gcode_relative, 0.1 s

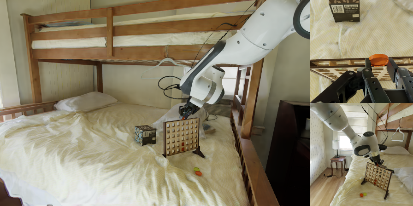R 679 -126 339, 55 -12 -82, -25 -97 -3, 30. Camera 164 592 594, 71 -67 -20, -68 -73 4

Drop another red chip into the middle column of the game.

G91 G1 X0.0 Y0.0 Z0.0 A0.0 B0.0 C0.0 S0.0
